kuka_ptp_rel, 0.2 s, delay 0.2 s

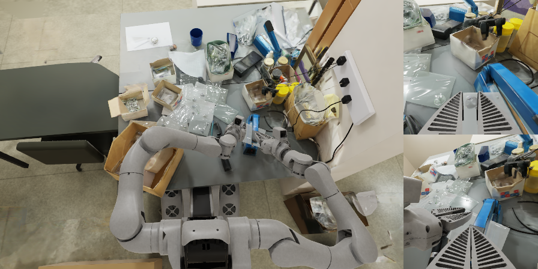R joints -136 -67 45 -132 101 -41 -19, 471 -285 174, 68 31 -67, 18 -95 -25, 0. L joints -4 1 122 -92 -127 -10 49, 566 -227 96, 63 -36 -68, -45 -89 6, 27. Camera -12 19 1357, 38 -2 -92, -3 -100 1

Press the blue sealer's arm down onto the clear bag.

R: PTP_REL {A1 -0.64, A2 -0.39, A3 0.32, A4 0.07, A5 0.16, A6 0.56, A7 -0.04}
L: GRIP(0.0)
